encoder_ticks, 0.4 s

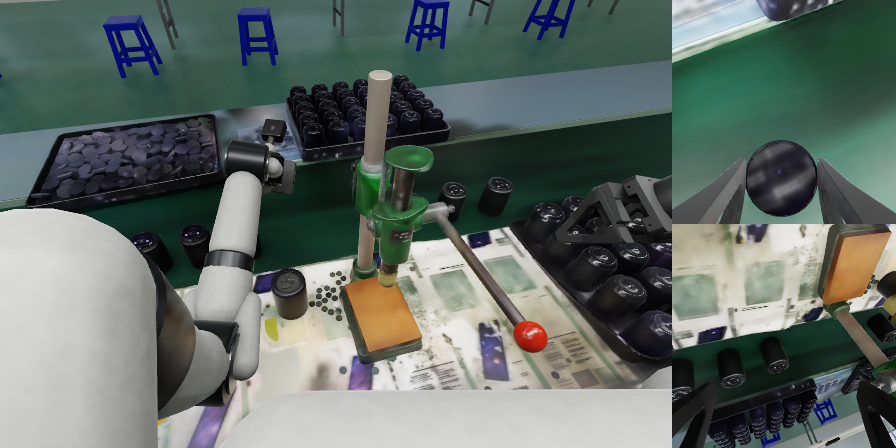R joints 40 86 81 -126 -32 -86 -25, 360 -272 260, 29 42 -86, -30 89 34, 89. L joints -11 3 0 -102 -6 65 -17, 669 182 113, 71 -13 -69, -19 -98 -1, 44. Torso joints 599. Base. Camera 65 60 583, 70 0 -72, 0 -100 0
2508,3030,2965,619,1689,1072,1767,89,1922,2082,2045,883,1976,2785,1855,44,599,0,0,2048

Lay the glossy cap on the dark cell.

2508,3030,2965,619,1689,1072,1767,90,2018,2162,2045,716,2008,2797,1815,38,599,0,0,2048
